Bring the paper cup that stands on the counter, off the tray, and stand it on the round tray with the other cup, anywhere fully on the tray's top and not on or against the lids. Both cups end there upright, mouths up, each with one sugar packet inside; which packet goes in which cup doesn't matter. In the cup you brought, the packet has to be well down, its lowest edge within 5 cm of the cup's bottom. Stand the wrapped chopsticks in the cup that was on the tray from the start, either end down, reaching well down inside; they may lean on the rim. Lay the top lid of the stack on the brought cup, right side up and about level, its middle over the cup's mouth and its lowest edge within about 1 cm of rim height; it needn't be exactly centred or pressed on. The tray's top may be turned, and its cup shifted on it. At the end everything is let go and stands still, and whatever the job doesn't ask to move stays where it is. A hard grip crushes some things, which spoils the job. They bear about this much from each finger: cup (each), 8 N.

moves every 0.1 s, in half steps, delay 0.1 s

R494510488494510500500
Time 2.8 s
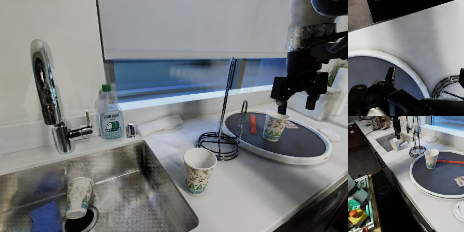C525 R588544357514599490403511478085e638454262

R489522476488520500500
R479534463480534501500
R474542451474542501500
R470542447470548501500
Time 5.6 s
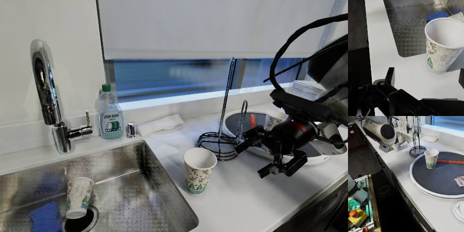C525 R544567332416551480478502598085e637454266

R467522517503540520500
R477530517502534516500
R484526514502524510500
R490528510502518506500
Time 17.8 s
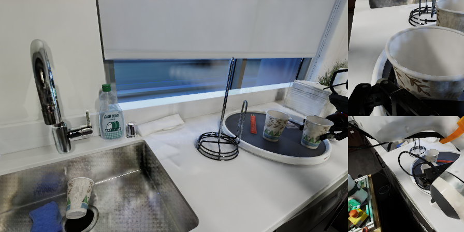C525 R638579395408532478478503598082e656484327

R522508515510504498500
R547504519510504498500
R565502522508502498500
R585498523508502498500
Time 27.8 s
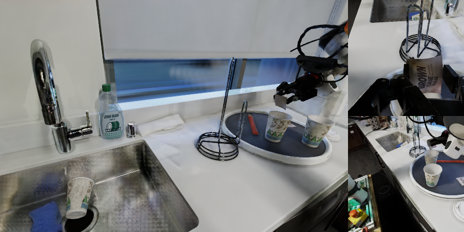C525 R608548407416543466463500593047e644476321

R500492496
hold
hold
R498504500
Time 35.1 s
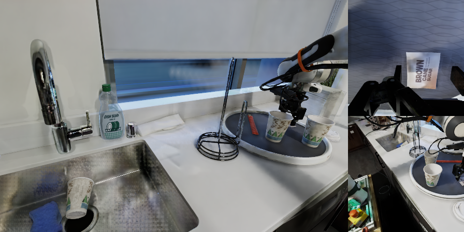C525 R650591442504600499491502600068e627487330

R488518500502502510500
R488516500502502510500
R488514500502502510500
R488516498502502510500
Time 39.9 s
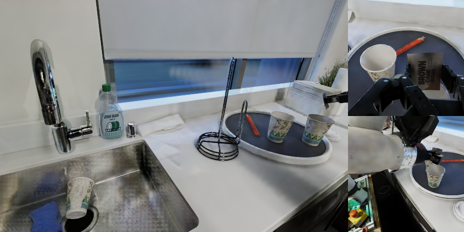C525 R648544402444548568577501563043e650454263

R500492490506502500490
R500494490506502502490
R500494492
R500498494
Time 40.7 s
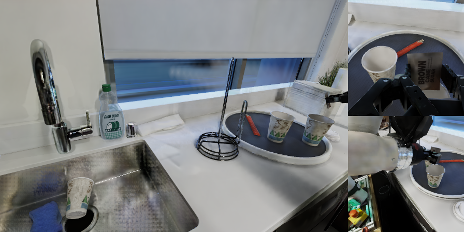C525 R648543400444545570578500563044e650454260

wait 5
R502502504
R502502504
R508526510502504502490
R512550516504508504490
R517578517504506502490
R516598515
R510576510
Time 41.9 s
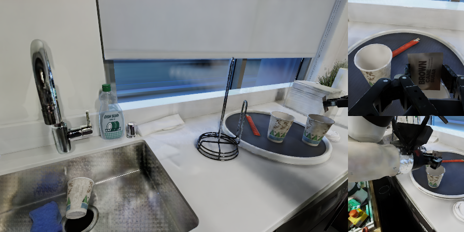C525 R649549402447543573581499559044e649454265

R506560508
R502544510
R500524510504498504490
R500510508504498504490
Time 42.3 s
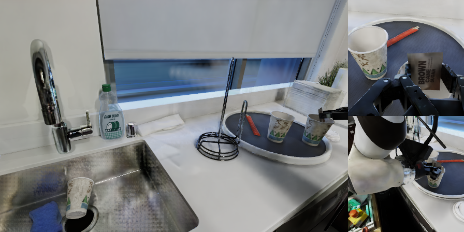C525 R650560402447544573581499559043e648455274

R500498508504496504516
R498490508504496504516
R498488506504496502516
R498490506504496502510
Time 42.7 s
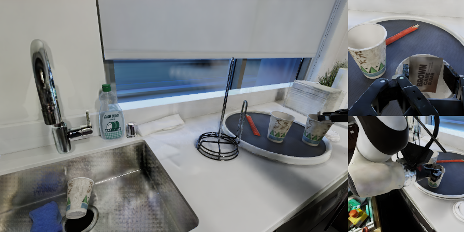C525 R650562403447544573581500559054e648455276

R508468492
R515448478
R516446503490494492526
R515444532478494487526
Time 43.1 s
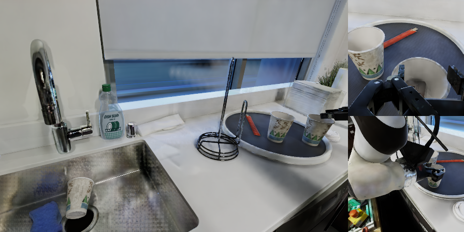C525 R652559403446543573580498560061e649455275

R513456544476496485523
R516482566471496479514
R518510577467496475500
R518526571467498477500
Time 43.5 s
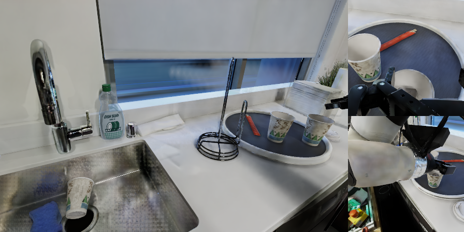C525 R654551408446552566577498564085e648455275

R527540581465498473500
R533548587463496471500
R530538573469498475500
R534542575469498473500
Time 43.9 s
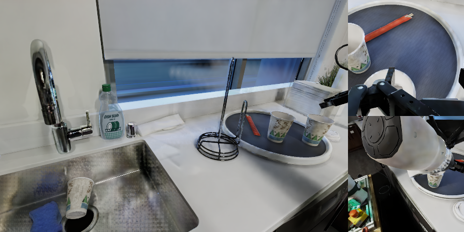C525 R658555417450567555574499567085e646457287

R540546573467496471500
R532534555473496477500
R540540555471496477500
R552546550469494473500
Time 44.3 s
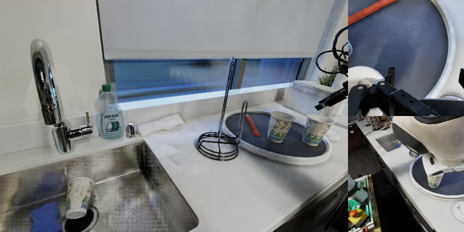C525 R663562426458579544572499570085e644461299

R545536539473496479500
R555542532473496475500
R565548524471496473500
R555536518475498477500
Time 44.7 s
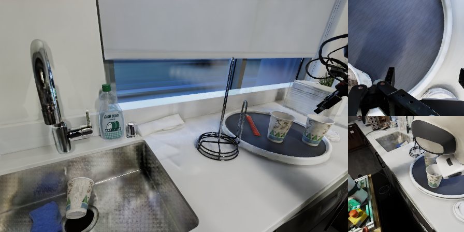C525 R669569430466588532568499573085e642466309

R560538510473498475500
R564544502471496471500
R556534500477498475500
R556536494477498475500
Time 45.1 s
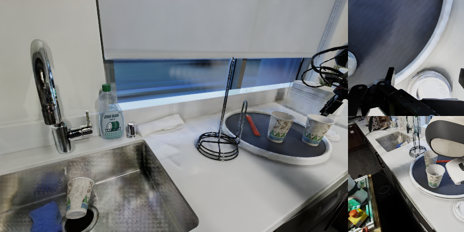C525 R678576430477595520565500576085e642471316

R552536488479498475500
R550532484479498475500
R536522491483498481500
R526518493485500482500
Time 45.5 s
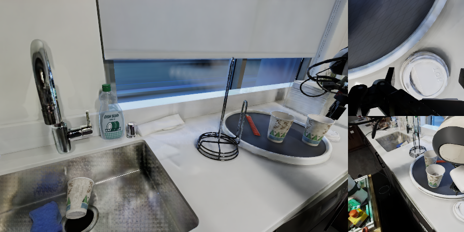C525 R686583427487599510563501578085e641475321

R520514495488500484500
R516514494490500484500
R512510496492500486500
R510508496492502488500
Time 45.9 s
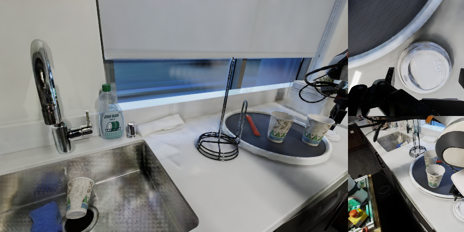C525 R689587425492600504562501579085e641478324

R510506498494502488500
R512504500494502488500
R510504500494502488500
R508502502496502490500
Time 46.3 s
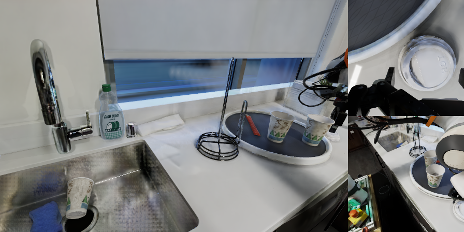C525 R690589423495600501561502579085e640479325

R504498504498502490500
R502494506498502492500
R502490508500502492500
R502490508500504494500
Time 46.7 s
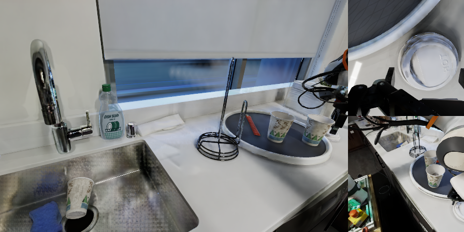C525 R691591423497600499560502580085e640480325

R502490508500504494500
R500490508500504494500
R498492508
R498494506
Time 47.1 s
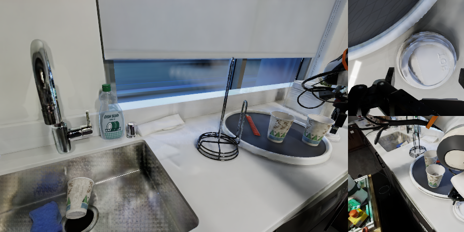C525 R691590423499600499561502579085e639480325

R500496504
hold
hold
hold
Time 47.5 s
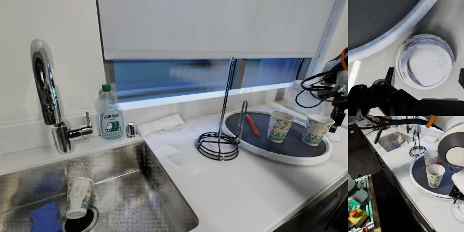C525 R691589424500600499562501579085e639480326

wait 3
R500510502
R500518504
R502522504
R500524506
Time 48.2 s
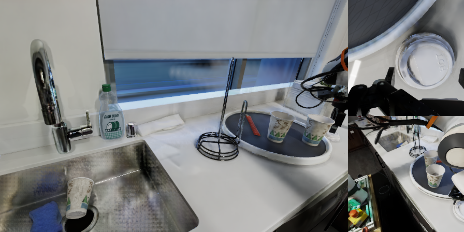C525 R691590424500600499562501578085e639480326

R500524508
R500522512
R498520512
R496518512
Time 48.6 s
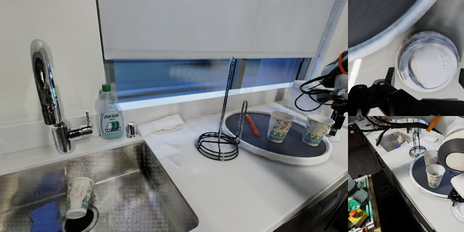C525 R692593423501600497562502578085e639481327

R496514512506500504500
R494508514506500504500
R494506512506500504500
R492504512506500504500
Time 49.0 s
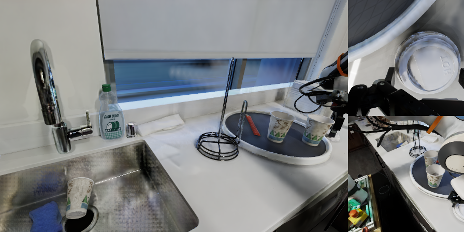C525 R692595423502600497562501579085e639482328

R492504512506500504500
R492504510504500506500
R496504506
hold
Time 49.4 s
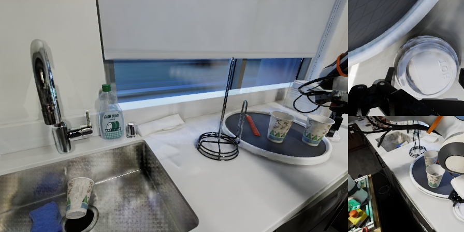C525 R691595424501600499562501578085e639482328

hold
hold
hold
hold
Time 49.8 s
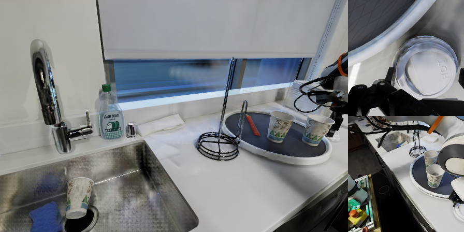C525 R692595425499600499562501578085e640482328

hold
hold
hold
hold
R500500498500500500460
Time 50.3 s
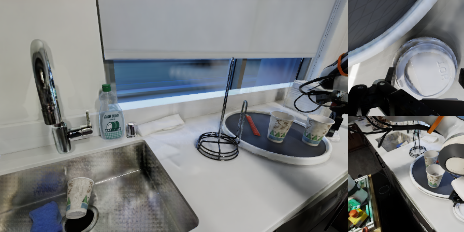C525 R691595425499600500562501579085e640482328

R500500498500500500460
R500498498500500500460
R500498498500500500460
R500470498500498500460
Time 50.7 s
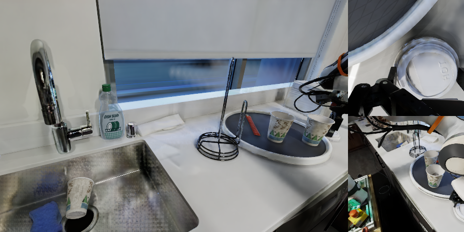C525 R691595425499600500562501579081e640482328

R500442498500496500460
R492408492500482500490
R485384480498468500490
R473376465496456498490
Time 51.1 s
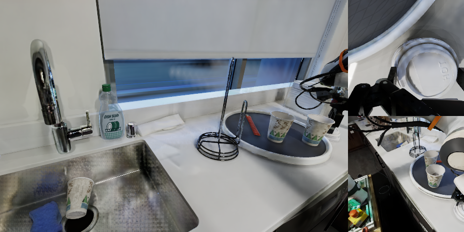C525 R691589427499600502558499581080e640480326

R461378453494452498490
R448392446494450498490
R440408438494448498490
R436422430494448498490
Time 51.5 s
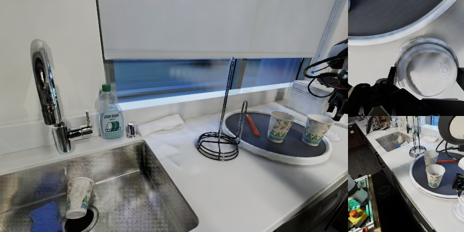C525 R687572426499600502537498593080e640473318

R434430426494448498490
R428436424494448498490
R426440422494448498490
R419444420496446498490
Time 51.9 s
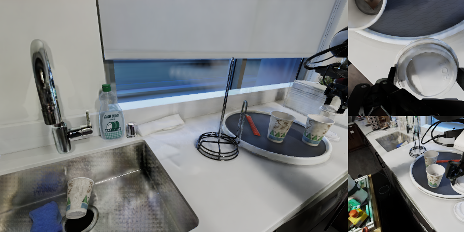C525 R678562420499600501512499599080e639466309

R419448420496446498490
R442464432496462498490
R444472434496466498490
R450480436496468498490
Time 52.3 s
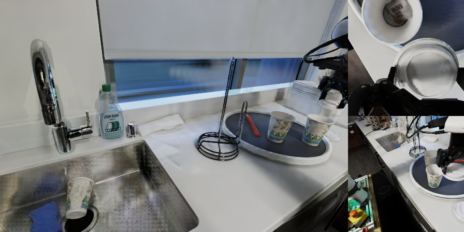C525 R667555415499600502489498599080e640461300

R452484437496470496490
R460488445496476496490
R466494449496480496490
R473500453496482496490
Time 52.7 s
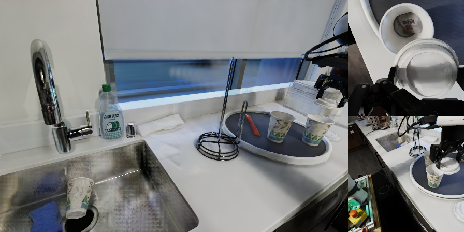C525 R660553410499600501476498597080e640459294

R477506457496484496490
R481506461496486496490
R483506465498486496490
R485506466498488496490
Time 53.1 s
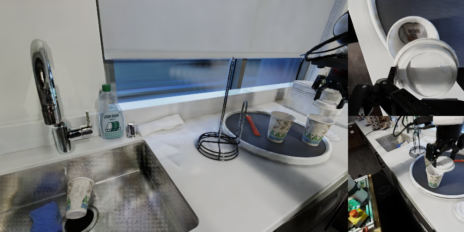C525 R656553407498600500469499595080e641458291

R485506468500488496490
R487504470500488494490
R491502474500492494490
R497502480500494494490
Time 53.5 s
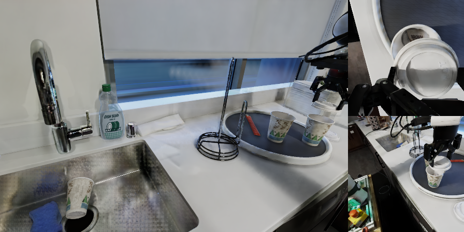C525 R653554405498600499465500594080e641457290

R501502482502496496490
R503502484502496496490
R503502484
R504500486
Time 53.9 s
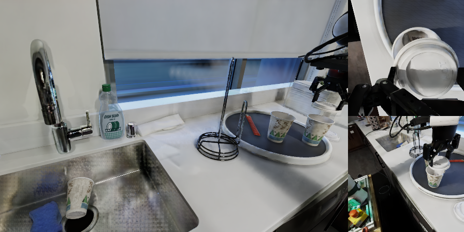C525 R653554404498600499463500593080e641457289

R502500488
R500500492
R500500496
hold
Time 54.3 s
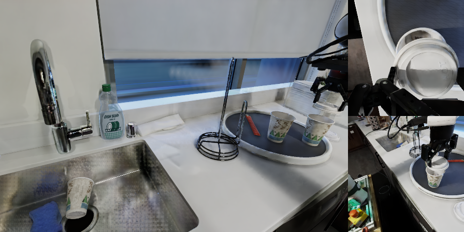C525 R653554403499600500461500592080e642457287

hold
R504500502
hold
hold
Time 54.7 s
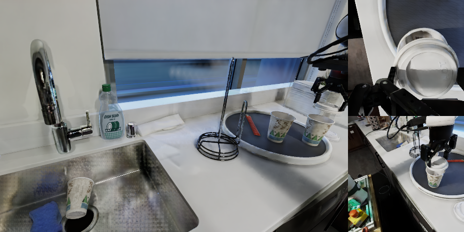C525 R653554402499600500461500592080e642456286

hold
hold
hold
hold
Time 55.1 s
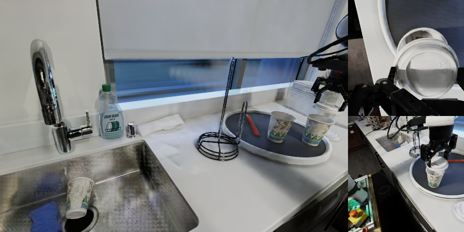C525 R653554402500600500462500593080e642456287

hold
R494514502
R488524500
R486526500
R488532500
R490532500
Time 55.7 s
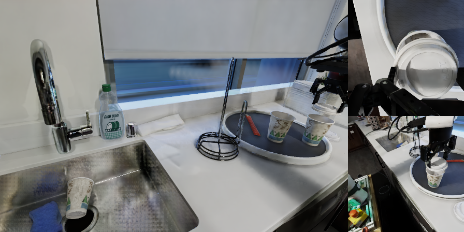C525 R652556402500600500462500593080e642456287

R492530500
R494528500
R494526500
R494524500
